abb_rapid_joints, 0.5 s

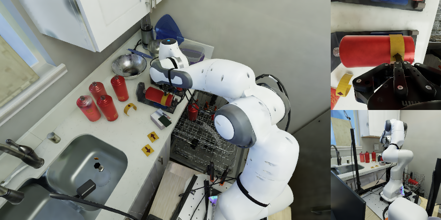R joints 43 21 12 -97 -3 118 -124, 536 -379 115, 2 4 -100, -100 -2 -2, 0. Camera 249 197 878, 25 -50 -83, -89 -45 0
MoveAbsJ [43.2,21.3,12.4,-96.8,-2.5,118.2,-124.4], vmax, fine, tool0;
g_MoveTo 0.0;

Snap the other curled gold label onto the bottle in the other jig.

MoveAbsJ [43.2,18.6,12.6,-90.7,-2.3,109.1,-124.4], vmax, fine, tool0;
g_MoveTo 60.1;
